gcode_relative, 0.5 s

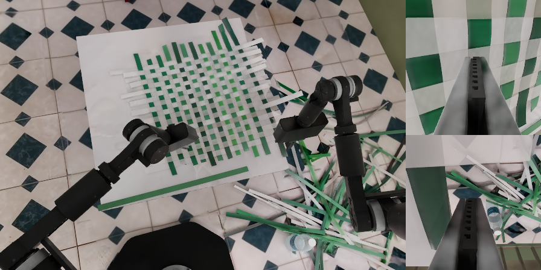R 389 -453 16, -19 1 -98, -3 -100 0, 0. L 463 -118 16, 3 -51 -86, 3 -86 51, 0. Camera 190 33 969, 29 -21 -93, -26 -96 14

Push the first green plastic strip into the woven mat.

T1 G91 G1 X0.2 Y7.0 Z-0.1
T2 G91 G1 X1.1 Y-2.8 Z3.3 A-0.5 B-0.1 C0.2 S0.0
